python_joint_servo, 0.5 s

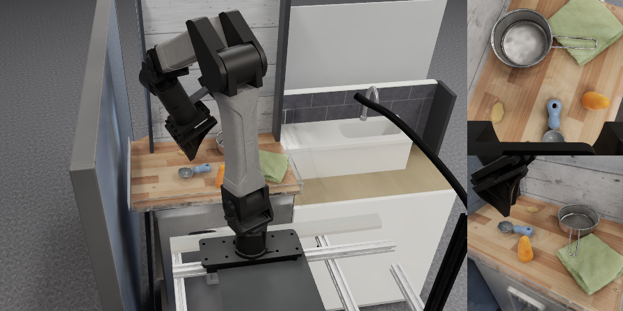R joints 25 100 67 -59 25 96, 287 100 67, 16 -39 -91, -94 -34 -2, 40. Camera -660 148 755, 79 -13 -60, -16 -99 1
arm.servo_j([0.440, 1.737, 1.171, -1.024, 0.436, 1.668])
arm.gripper.move(0.040)

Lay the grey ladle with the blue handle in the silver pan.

arm.servo_j([0.437, 1.755, 1.149, -1.025, 0.426, 1.679])
